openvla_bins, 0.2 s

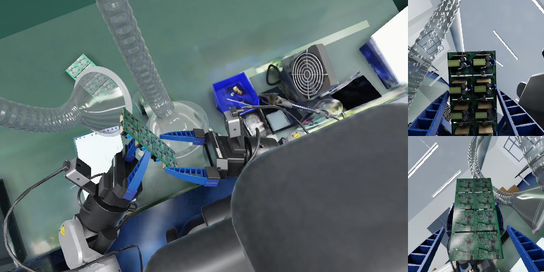R -72 36 642, -95 -8 -29, -20 -57 80, 102. L -113 16 617, 54 -74 -40, 20 57 -79, 76. Camera 950, 0 -16 -99

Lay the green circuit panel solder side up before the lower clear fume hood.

126 127 127 127 129 128 227 128 128 128 128 128 128 152
